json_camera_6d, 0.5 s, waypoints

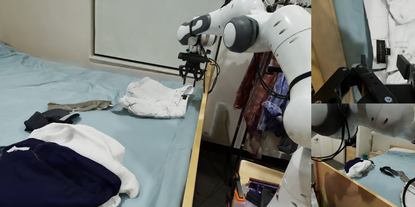R 184 -107 1211, -11 91 40, -92 -24 31, 53. Camera 522, 11 -91 -40
{"arm": {"position": [0.184, -0.107, 1.211], "rotation": [-0.381, 0.334, -0.862, -0.918, -0.244, 0.312], "gripper": 0.053}}

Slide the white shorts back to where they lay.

{"arm": {"position": [0.175, -0.009, 1.246], "rotation": [-0.313, 0.348, -0.884, -0.943, -0.225, 0.246], "gripper": 0.052}}
